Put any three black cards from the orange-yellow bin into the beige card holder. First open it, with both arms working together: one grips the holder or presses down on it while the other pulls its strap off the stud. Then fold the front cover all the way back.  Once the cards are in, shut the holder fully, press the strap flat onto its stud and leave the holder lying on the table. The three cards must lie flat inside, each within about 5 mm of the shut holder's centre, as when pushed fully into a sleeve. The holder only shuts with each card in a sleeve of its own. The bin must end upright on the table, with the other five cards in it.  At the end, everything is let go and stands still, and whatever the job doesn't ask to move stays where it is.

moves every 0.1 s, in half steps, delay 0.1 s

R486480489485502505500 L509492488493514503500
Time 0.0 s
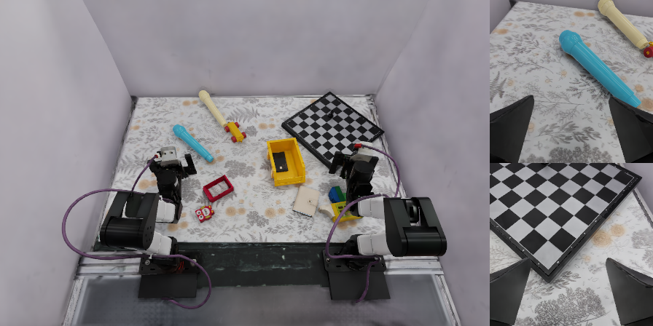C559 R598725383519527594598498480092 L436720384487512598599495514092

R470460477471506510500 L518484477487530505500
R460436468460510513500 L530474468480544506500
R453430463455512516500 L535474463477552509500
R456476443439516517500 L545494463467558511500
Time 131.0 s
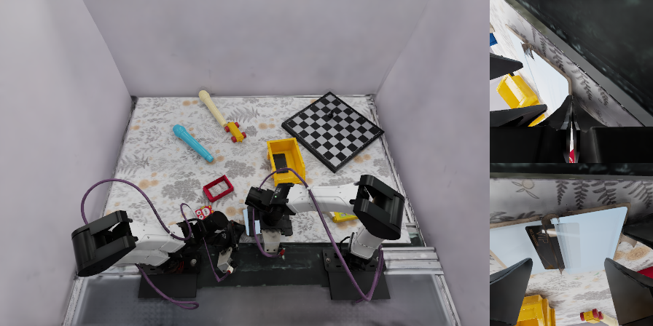C559 R518740331487599497401487495088 L500743323573567513434574491000

R507500497
R502496500
R500494500
R500496500
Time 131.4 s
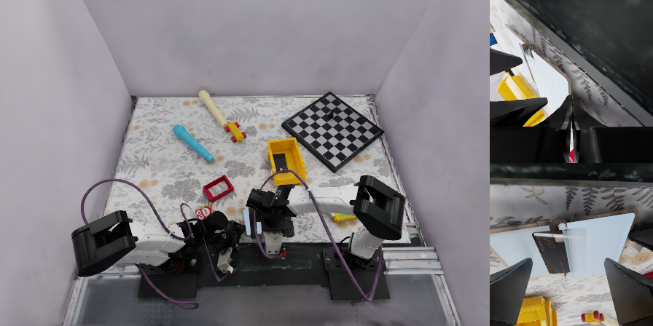C559 R519740330488599497401488494088 L500743323573567513434574491000

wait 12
R498504500
R498508500
R498510500
R498514500
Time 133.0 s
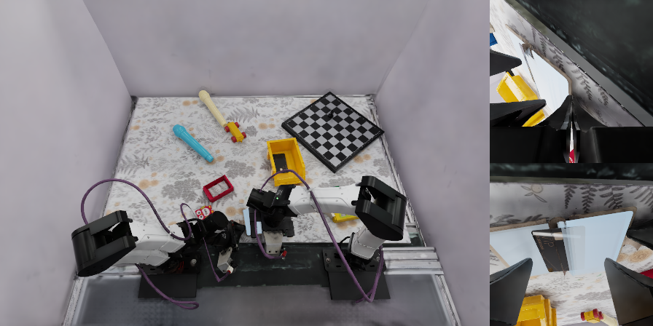C559 R519740331487599498401487494088 L500743323573567513434574491000

R496516499
R496518499
R498516500
R500516500
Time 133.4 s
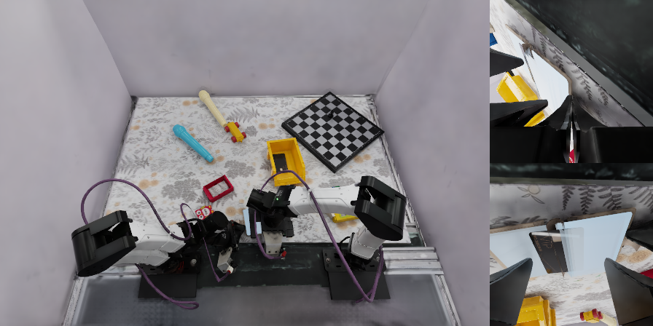C559 R519741331486599498401486494088 L500743323573567513434574491000

R500514500
R500512500
R502512498
R502512498
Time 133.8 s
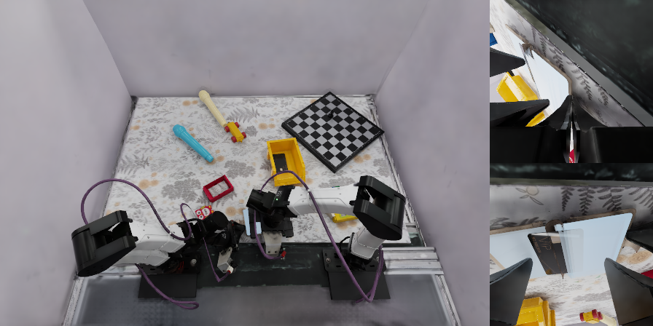C559 R519741331486599498401486494088 L500743323573567513434574491000

R502510500
R502508498
R502508498
R502508498
R502506498
R502506498
R502506498
R502506498
R502506498
R502506498
R502506498
R500506498498500500495
R497506497498500500495
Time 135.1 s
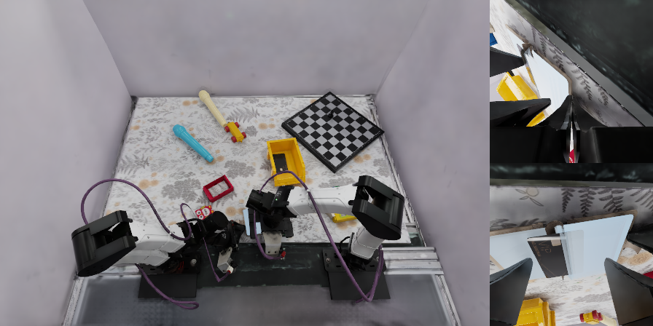C559 R519742331487599498401486494088 L500743323573567513434574491000

R495504497498500502492
R491504496497500503495
R491504496497500503492
R491504496497500503495
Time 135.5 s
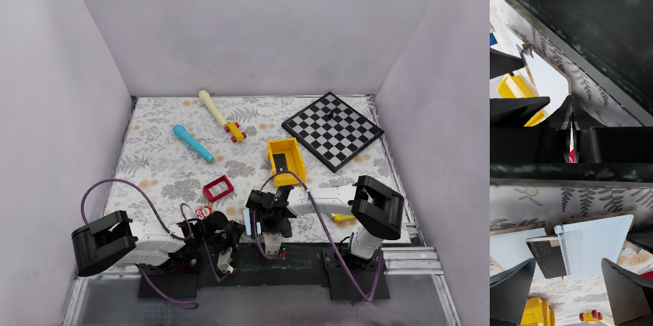C559 R518742331487599499401487493080 L500743323573567513434574491000

R489504495497500503492
R491504494497500503495
R489502493497500505492
R489502493497500505494
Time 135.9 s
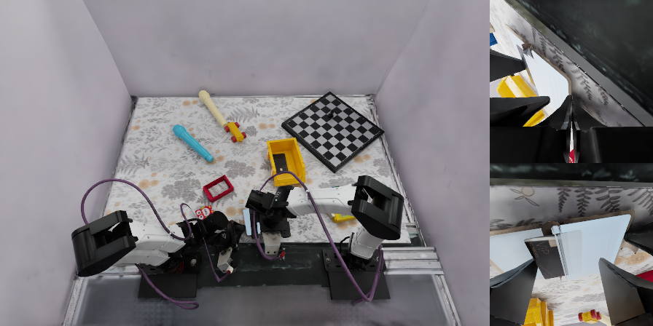C559 R518742331486599499401486493074 L500743323573567513434574491000

R489504493496500507491
R487504493494500507494
R489504493494500507495
R491504494494502507500
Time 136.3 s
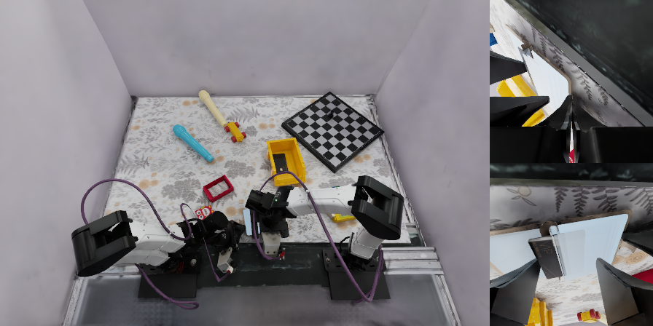C559 R517742331485599499401485493068 L500743323573567513434574491000

R492504492494500507500
R492504492494500507500
R492504492495502505500
R492504492494500507500
R492504492494502507500
R492504492495500505500
R492504492495502505500
R492504492495502505500
R491504494495502505500
R491504494495502505500
R492504492495500505500
R492502492494500507500
R494498492494502507500
R494496492494500507500
R495494493494502507500
R494494492494500507500
R492494492494500507500
R492494492494500507500
R490494491494502507500
R489494493494502507500
R489494493494502507500
R489494493494500507500
R489494493494500507500
R489494493494500507500
R489494493494502507500
R489494493494502507500
R489494493494500507500
R492494492494500507500
R489494493494502507500
R492494492494500507500
R491494494494502507500
R491494494494500507500
R495494493496500509500
R499494494496500509500
R503494495495500511500
R507492495495500513500
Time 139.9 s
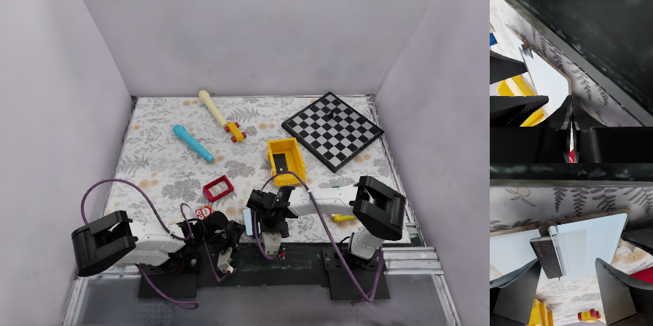C559 R517742331482598498402482493066 L500743323573567513434574491000

R511490498496500516500
R513490497496498518500
R515492497498498516500
R517492498498498516500
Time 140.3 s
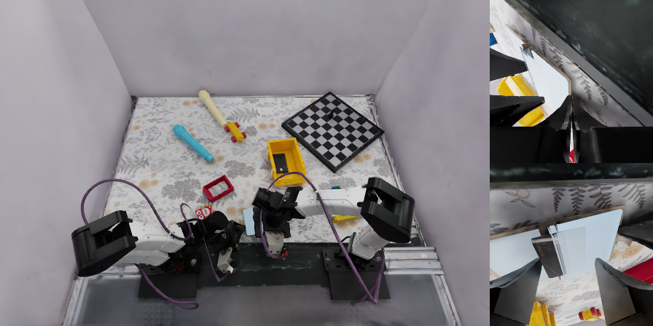C559 R518741330474596497404473494065 L500743323573567513434574491000

R515494499498498510500
R515496499
R512498501
R512498501
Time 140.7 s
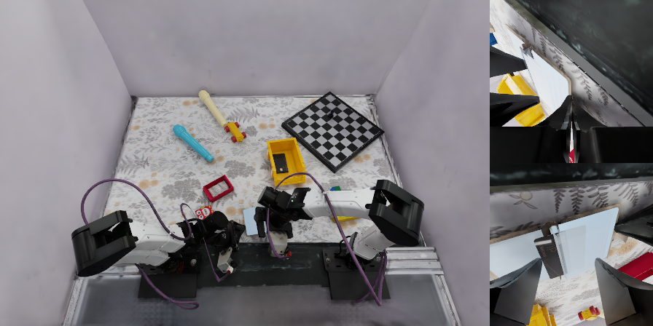C559 R518740330467594495406467494065 L500743323573567513434574491000

R512498501
R512498501
R512498501
R512498503
R510500502
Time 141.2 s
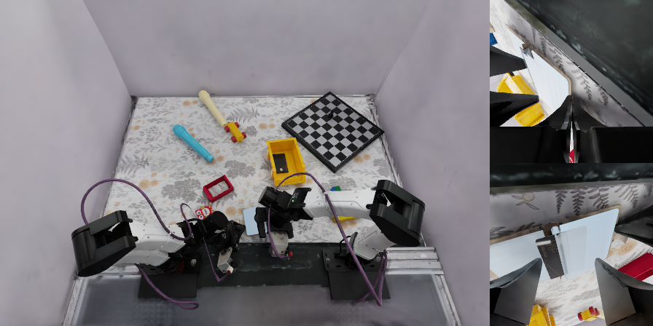C559 R519740330467594494406467494065 L500743323573567513434574491000

R507498504
R503498505
R501498504
R499498506
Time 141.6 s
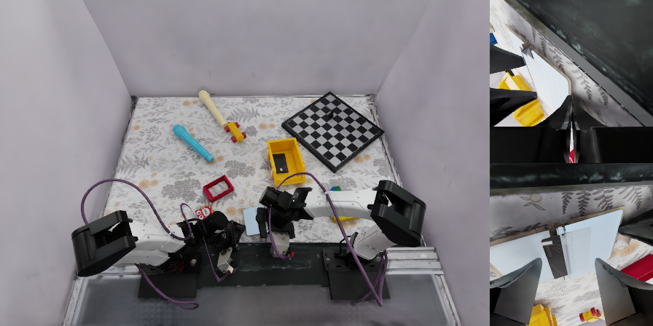C559 R520741329468595494406468494065 L500743323573567513434574491000

R499498506
R499498506
R499498506
R497498503
R497498503
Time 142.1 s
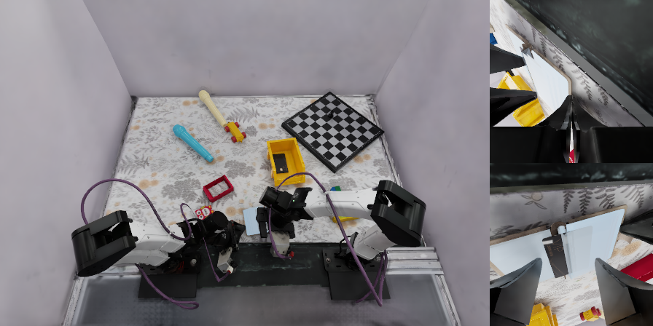C559 R520741330469595495405468494065 L500743323573567513434574491000

R498498502
R496498501
R496498501
R492498500
R488498499
R484498498
R481498502
R479498501
R473498500
R471498500
R469498499
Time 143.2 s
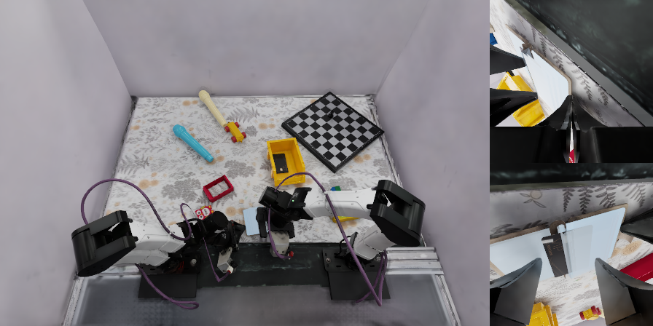C559 R520741330469595495405469494065 L500743323573567513434574491000

R473498500
R477498501
R479498501
R479496501
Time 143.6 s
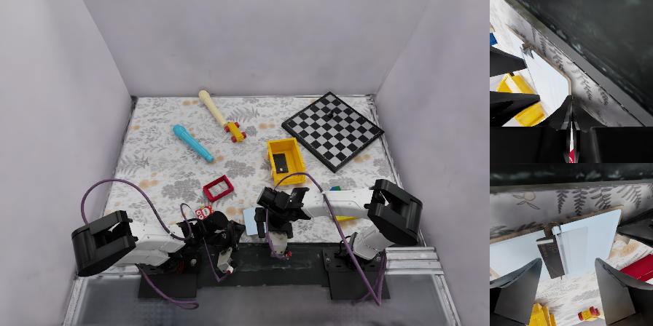C559 R518741330469595495405469494065 L500743323573567513434574491000

R482498500
R488498499
R496498501
R500500502
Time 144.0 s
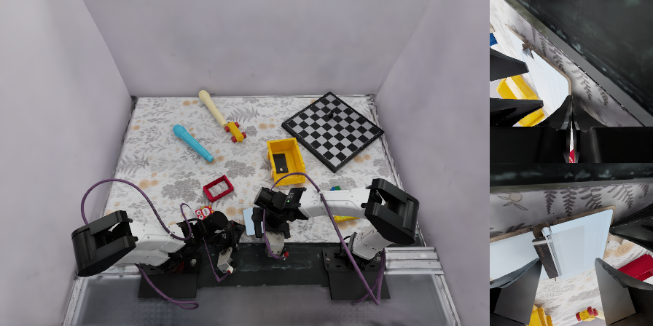C559 R516740330468595495405468494065 L500743323573567513434574491000

R500500500
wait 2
R510496502
R518492502
R528472504501500496492
R536452504502500492492
R549442511495512493491
R559440520491524494500
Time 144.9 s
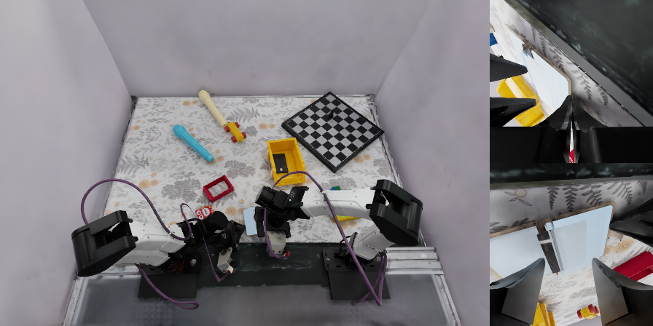C559 R517737330469595496405469495057 L500743323573567513434574491000

R574452525483536492494
R583462521477542493500
R582464517473546494494
R579462512472548498500
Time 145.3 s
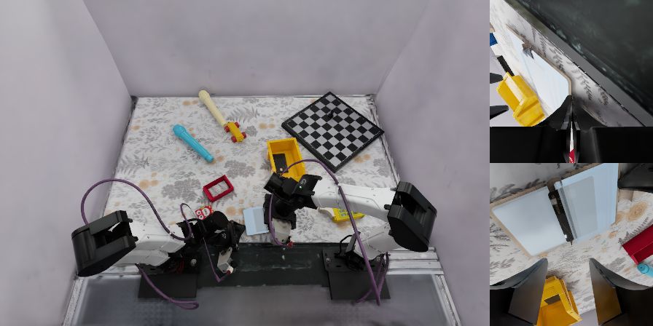C559 R526729336469595498405470513050 L500743323573567513434574491000

R575460511471548500494
R572460510471548500500
R564464515469548501494
R556468517469548501500
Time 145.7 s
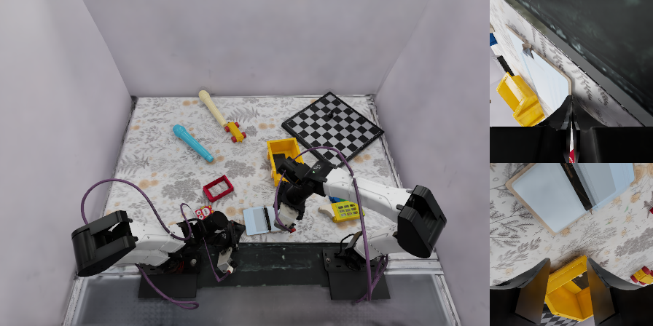C559 R536723342469595497412472539044 L500743323573567513434574491000

R545472520469548501495
R534480520467548501500
R521490525465548500500
R514494528465550500500
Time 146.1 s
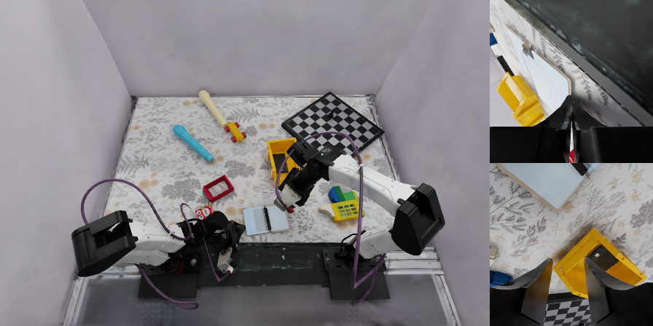C559 R541718350467594497425476562039 L500743323573567513434574491000

R507494534467550501495
R504492538469552503495
R501490539469552503495
R501490539469552503500
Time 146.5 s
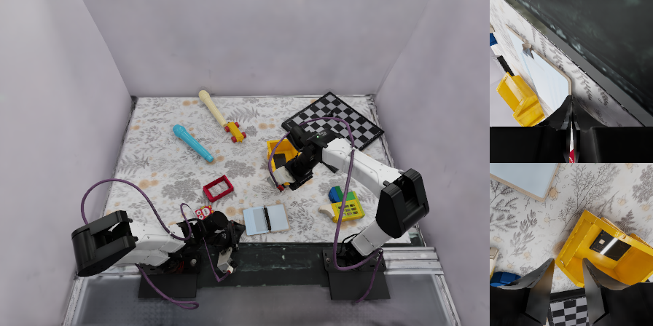C559 R541717359466594495443483581034 L500743323573567513434574491000

R498492543469552503500
R498494543469552503500
R497500551470542503494
R497502559474534504494
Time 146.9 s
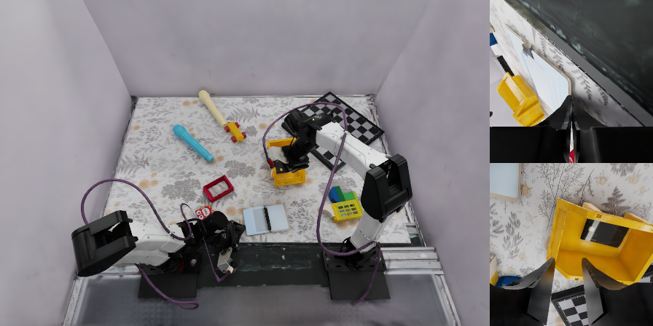C559 R540715370464593495465491593032 L500743323573567513434574491000

R496504563479526503500
R496510563479522503500
R494514560481520504500
R495516550481518504500
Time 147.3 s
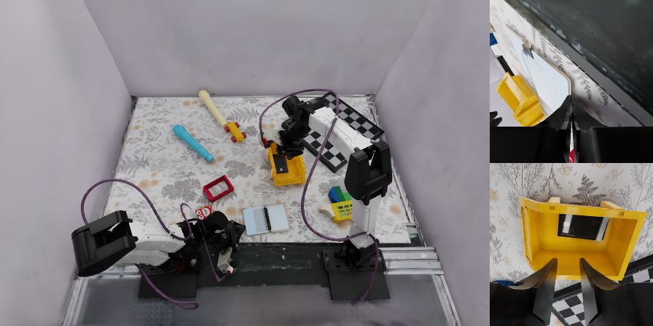C559 R538716385462593496479496598027 L500743323573567513434574491000

R500536527483512502493
R503546505485508503493
R504546491487504503495
R503548488489502504495
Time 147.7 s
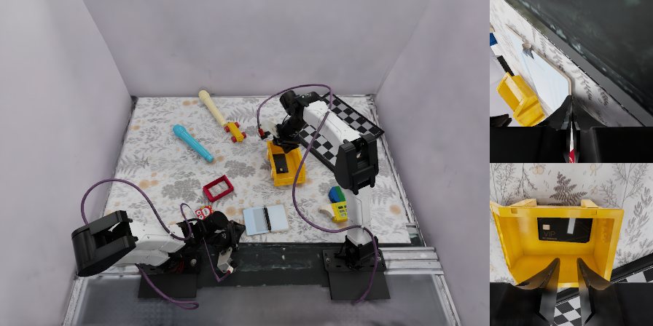C559 R537721392462592495485499599021 L500743323573567513434574491000

R503548488489502504500
R503548488491502504500
R503542488491502504500
R502536490493500505500
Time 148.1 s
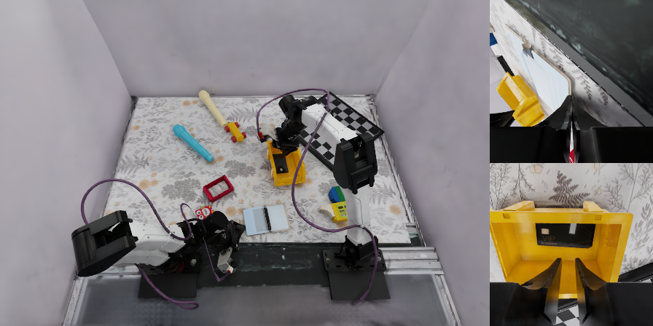C559 R537726392463593494485500599016 L500743323573567513434574491000

R502532490493500505500
R503534488491500504500
R505536487491500504500
R506532485491500504500
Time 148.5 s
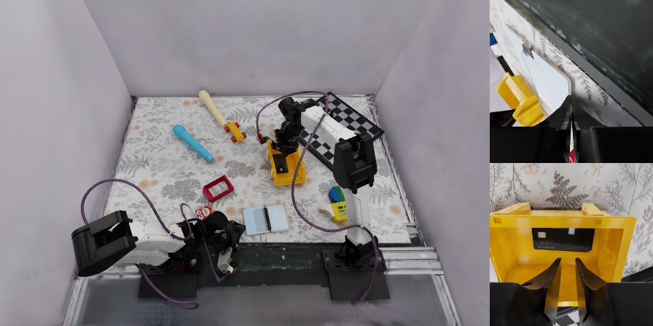C559 R537729393462592495485500599016 L500743323573567513434574491000

R506526485491500504500
R504518484491500504500
R503516486491500504500
R504516484491500504500
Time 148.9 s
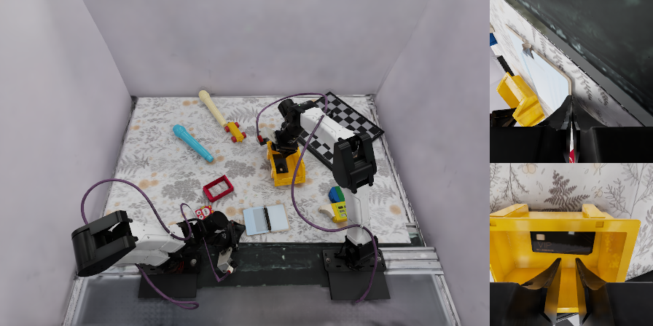C559 R537730393462592495485500599016 L500743323573567513434574491000

R506514485491500504500
R506512485491500504500
R505508489493500503500
R502504492
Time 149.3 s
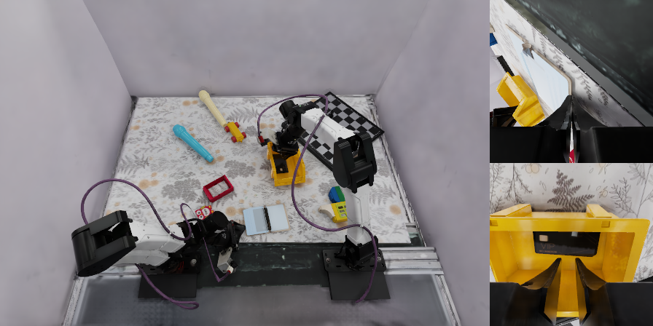C559 R538732392461592492486502599016 L500743323573567513434574491000

R499502494
R499502496
hold
hold
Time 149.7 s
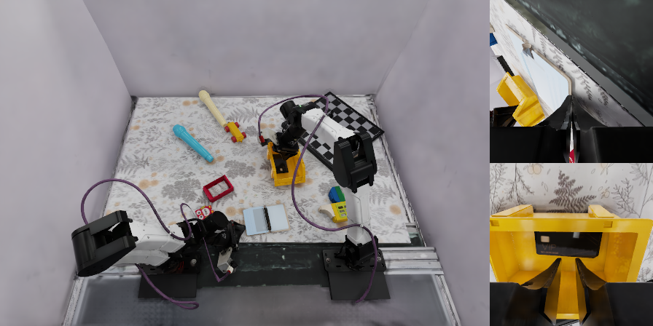C559 R538732391460591491486503599016 L500743323573567513434574491000

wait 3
R500504500501500494493
R500510502502500490493
R500514502503500486492
R502518502504500482500
R499522504507500477493
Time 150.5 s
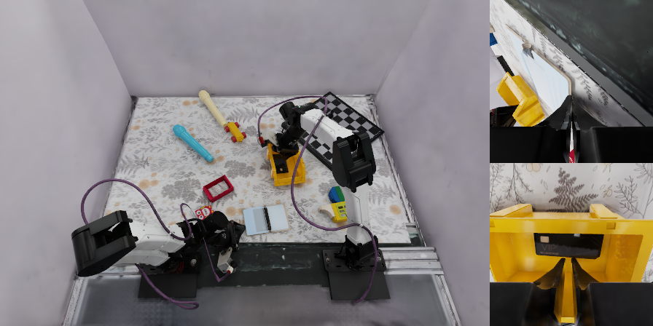C559 R538734391462592490486504599005 L500743323573567513434574491000

R499522504508500475500
R501520506508502475500
R502516509506504481500
R504512511507506487500
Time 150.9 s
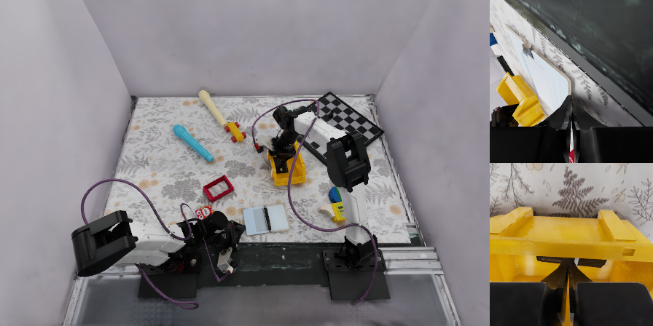C559 R537738390471595489484506598000 L500743323573567513434574491000

R503504515508506492500
R501502515510504494500
R499504512507504495500
R500506510507504495500
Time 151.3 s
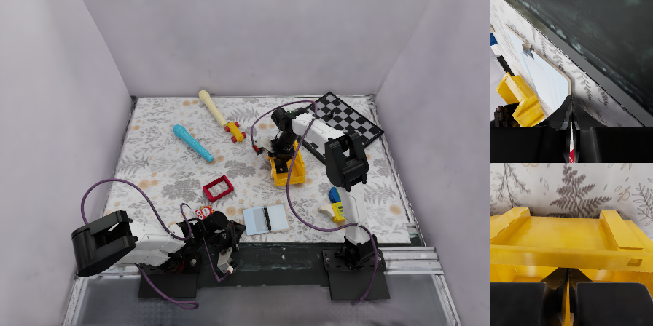C559 R538740390474596490484506599000 L500743323573567513434574491000

R500508508505504495500
R500512508505504495500
R500512508505504495500
R500512508505504495500
R500512508505504495500
R500512508505504495500
R500512508505502495500
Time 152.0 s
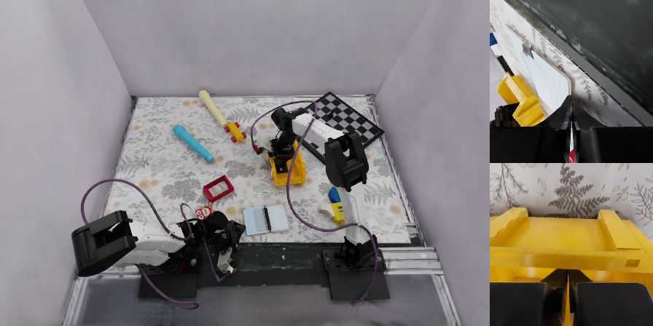C559 R538740390474596491485506599000 L500743323573567513434574491000

R501512506505502497500
R501512506
R501512506
R501510506
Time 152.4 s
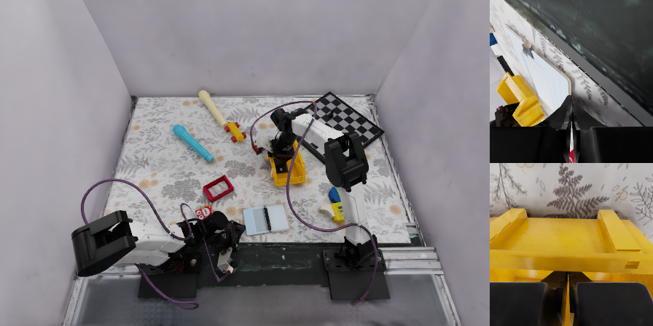C559 R538740390474596491486505599000 L500743323573567513434574491000

R501510506
R501510506
R501510506
R501510506
R501510506
R501506504
R502500502
R503500497
R502498490
R504498484
R504498481
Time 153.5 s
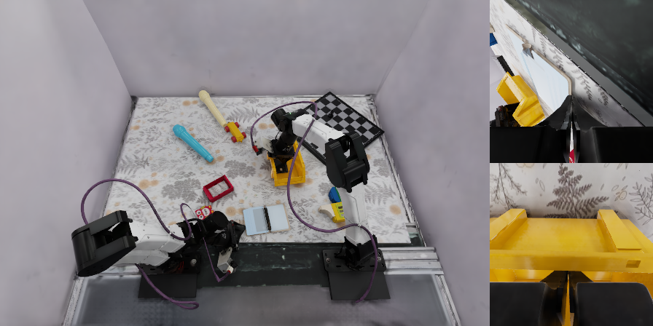C559 R538740390474596493486503599000 L500743323573567513434574491000

R504498481
R504498482
R504498484
R504498482
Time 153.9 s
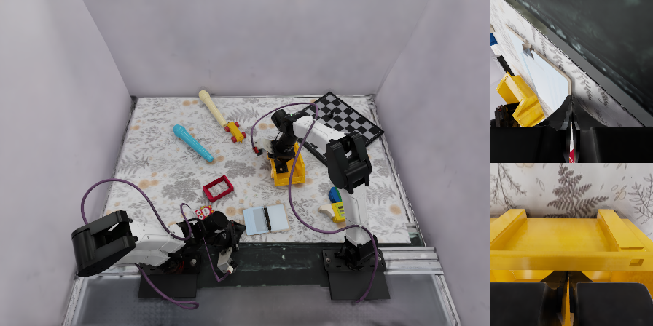C559 R538740390473596495486501599000 L500743323573567513434574491000

R504498481495502495500
R504498481495502495500
R504498482
R504498484
R503498488
R502498490
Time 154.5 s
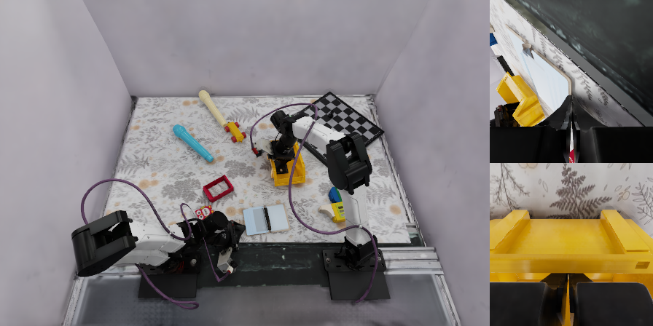C559 R538740389475597495486501599000 L500743323573567513434574491000

R504498493
R503498495
R503498497
hold
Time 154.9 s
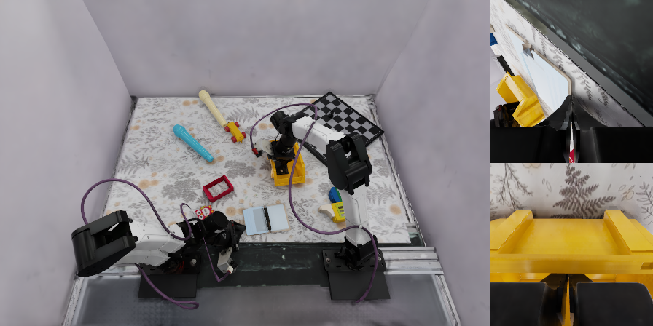C559 R538740388475597494487502599000 L500743323573567513434574491000

hold
hold
hold
R499498504
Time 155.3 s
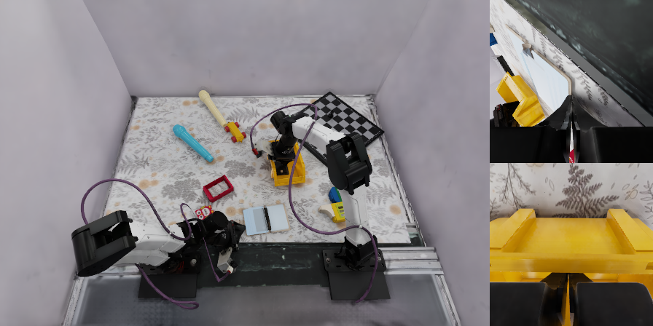C559 R538740388476597494487503599000 L500743323573567513434574491000

R499498504
R498498502
R498500498
R499500496
R499500494
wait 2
R495500503
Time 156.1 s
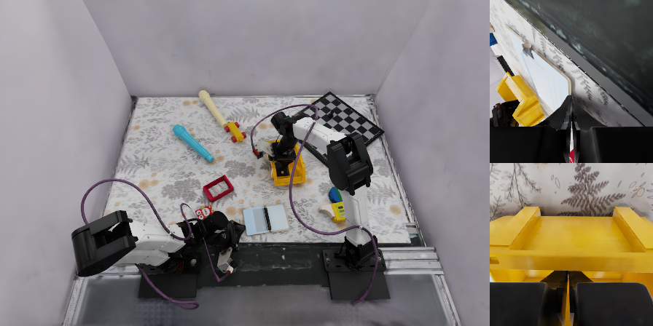C559 R539740386476597493487504599000 L500743323573567513434574491000

R495500503
R495500503
R495500505
R495500505
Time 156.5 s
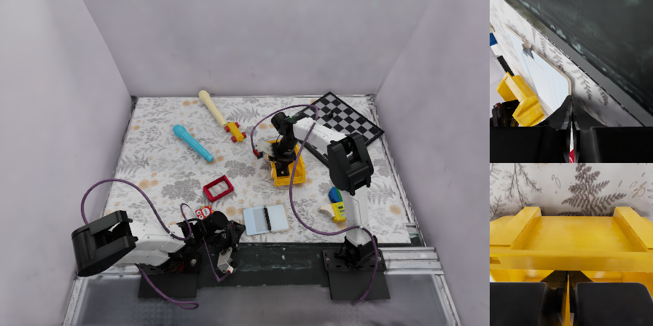C559 R539740386476597493487504599000 L500743323573567513434574491000

R495500503
R495500503
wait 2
R497490503503498503500
R495478505507498504500
R496472507507498506514
R496466507506498508510
R499462512506500512529
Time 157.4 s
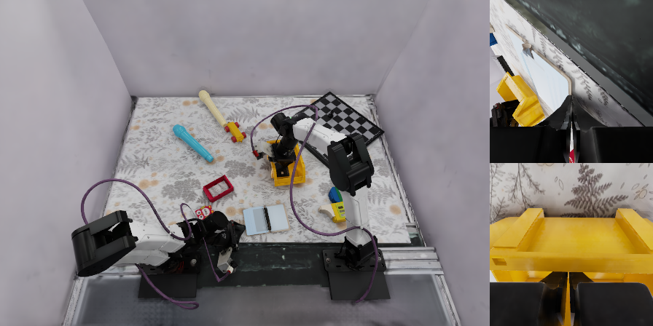C559 R539740386476597493486504599006 L500743323573567513434574491000

R504460511505500513519
R506456512505500515535
R508456512502500517522
R509456514502500517536
